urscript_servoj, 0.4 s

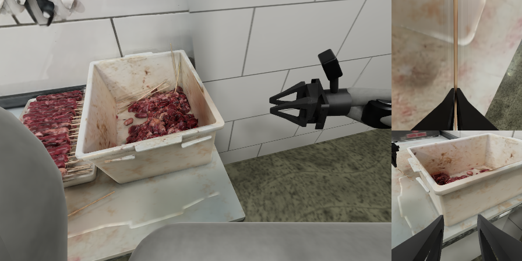R joints -20 104 -33 -137 66 -21 -45, 413 -119 209, 22 95 -23, 97 -22 0, 36. L joints -72 122 -100 -119 14 7 -46, 178 426 51, 8 -16 -98, -84 -55 2, 2. Torso joints 560. Base. Camera 62 60 487, 70 1 -72, 0 -100 -1
servoj([-0.3465, 1.8126, -0.5712, -2.3935, 1.1601, -0.3617, -0.7777]) # right
rq_move(154) # right
servoj([-1.2528, 2.1247, -1.7420, -2.0729, 0.2490, 0.1154, -0.8070]) # left
rq_move(248) # left
set_torso([0.560])
set_base([0.000, 0.000, 0.0000])

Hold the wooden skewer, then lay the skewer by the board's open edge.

rq_move(156) # right
servoj([-1.3641, 2.3701, -1.5539, -2.2482, 0.1794, 0.0551, -1.1438]) # left
rq_move(255) # left
set_base([0.000, 0.000, 0.0007])
